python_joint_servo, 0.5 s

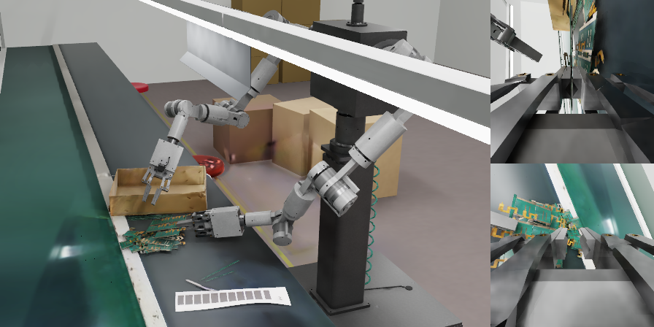R joints 131 -86 -90 -70 25 70 -55, 624 -125 132, 49 41 -77, 86 -37 36, 20. L joints 46 99 30 -34 44 59 -59, 535 -48 52, 85 -50 -18, -16 9 -98, 2. Camera 934 1677 917, -32 -88 -34, -94 34 0
right.servo_j([2.280, -1.506, -1.563, -1.218, 0.442, 1.225, -0.958])
right.gripper.move(0.020)
left.servo_j([0.811, 1.733, 0.519, -0.595, 0.771, 1.029, -1.037])
left.gripper.move(0.002)

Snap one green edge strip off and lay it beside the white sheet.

right.servo_j([2.270, -1.494, -1.551, -1.321, 0.435, 1.318, -0.921])
left.servo_j([0.810, 1.718, 0.506, -0.642, 0.780, 1.076, -1.018])
left.gripper.move(0.000)
